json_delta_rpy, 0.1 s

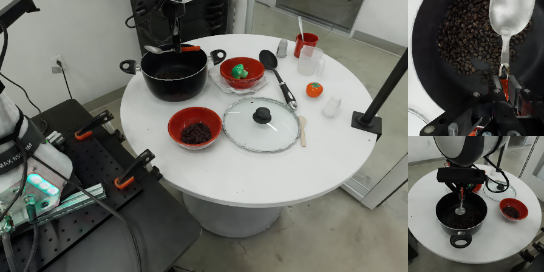R 550 167 151, 0 0 -100, 64 77 0, 13. Camera 69 -459 573, 45 48 -75, 70 -71 -4

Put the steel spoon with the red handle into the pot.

{"arm": {"position": {"x": -0.4, "y": -0.1, "z": -15.9}, "grip": 0.00}}
